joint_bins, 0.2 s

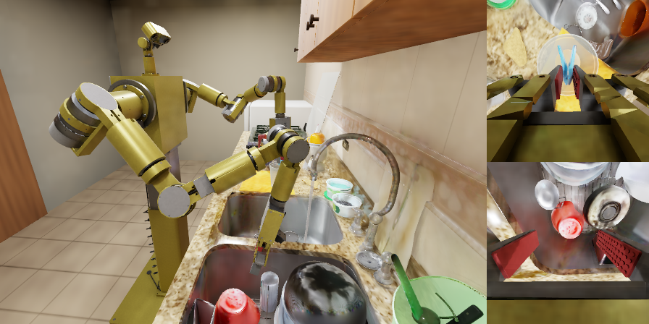R joints -47 77 -116 78 37 -125 -148, 458 -446 267, -25 2 -97, -8 -100 0, 82. L joints -158 -109 143 -53 -42 104 0, 546 96 387, 6 -4 -100, -84 -54 -3, 15. Camera 475 -983 763, -9 93 -34, 100 10 0

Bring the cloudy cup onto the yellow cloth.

128 128 128 128 128 128 128 254 130 129 131 129 127 124 128 29
